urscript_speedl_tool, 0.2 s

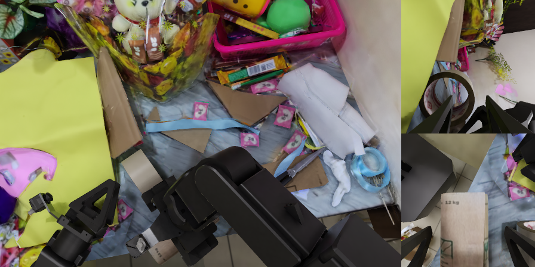R -61 581 24, -36 90 -24, -59 -2 80, 94. L -170 557 98, 53 -4 85, 8 -99 -10, 42. Camera 642, -1 94 34, 100 1 0

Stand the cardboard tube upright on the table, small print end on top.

speedl(in_tool([-0.043, -0.009, 0.066, 0.07, -0.05, -0.03]), a=5) # right
rq_move(13) # right
speedl(in_tool([0.000, 0.000, 0.000, 0.00, 0.00, 0.00]), a=5) # left
rq_move(148) # left
